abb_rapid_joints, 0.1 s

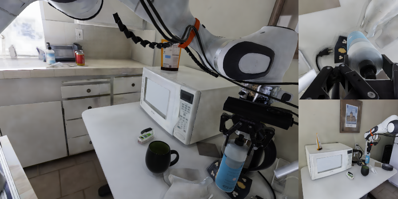R joints -30 44 -12 -75 9 120 -50, 580 -466 218, 0 0 -100, -10 99 0, 62. Camera 69 -517 526, 71 60 -38, 67 -74 9
MoveAbsJ [-30.4,44.2,-11.8,-75.0,9.5,119.6,-49.9], vmax, fine, tool0;
g_MoveTo 61.6;

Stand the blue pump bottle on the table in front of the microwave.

MoveAbsJ [-22.6,34.6,-11.9,-88.4,8.2,123.2,-42.9], vmax, fine, tool0;
g_MoveTo 21.4;
